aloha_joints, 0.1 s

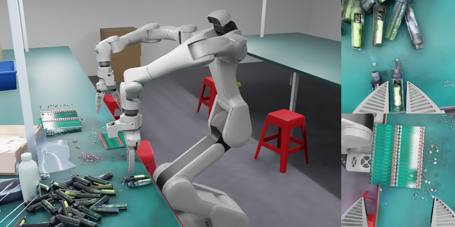R joints 17 -79 -95 -110 9 -25 78, 321 -329 130, -1 14 -99, 100 8 0, 119. L joints -39 45 132 -91 -154 47 42, 351 229 67, 4 -1 -100, -11 -99 1, 29. Base. Camera 693 1630 830, -33 -88 -34, -94 35 0
[-0.677, 0.785, 2.309, -1.594, -2.690, 0.825, 0.732, 0.25, 0.298, -1.378, -1.651, -1.922, 0.161, -0.436, 1.366, 0.99, 0.000, 0.000, 0.000]

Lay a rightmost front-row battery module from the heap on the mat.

[-0.668, 0.766, 2.296, -1.553, -2.656, 0.856, 0.698, 0.24, 0.298, -1.378, -1.651, -1.922, 0.161, -0.436, 1.366, 0.99, 0.000, 0.000, -0.001]
